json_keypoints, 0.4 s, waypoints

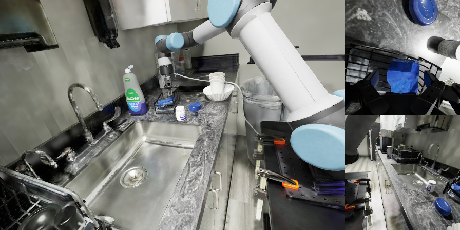R 662 -305 245, -8 22 -97, -44 87 24, 78. Camera 284 524 574, 37 -81 -46, -93 -35 -15
{"arm": {"points": [671.6, -331.3, 361.7, 683.2, -347.3, 233.5, 640.4, -261.8, 256.7]}}

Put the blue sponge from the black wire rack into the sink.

{"arm": {"points": [667.1, -326.0, 330.8, 681.7, -341.3, 202.8, 639.1, -255.4, 225.6]}}
